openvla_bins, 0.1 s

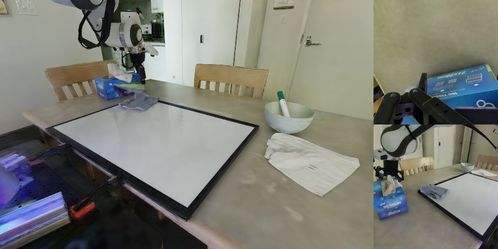R -257 -252 1070, 2 74 67, 43 60 -68, 88. Camera 304, 0 -90 -44

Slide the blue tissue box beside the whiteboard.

123 128 127 127 124 126 255
